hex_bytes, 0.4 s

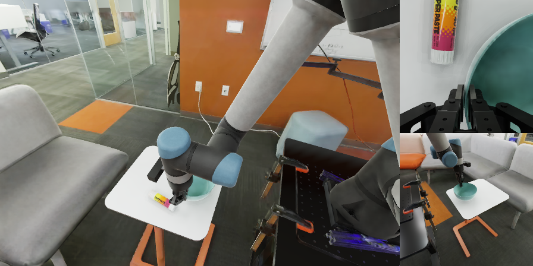R -22 540 349, 8 98 16, 38 -18 91, 5. Camera 620, 4 61 79, 100 -6 0

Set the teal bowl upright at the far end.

9AA8106B2800800800FFF
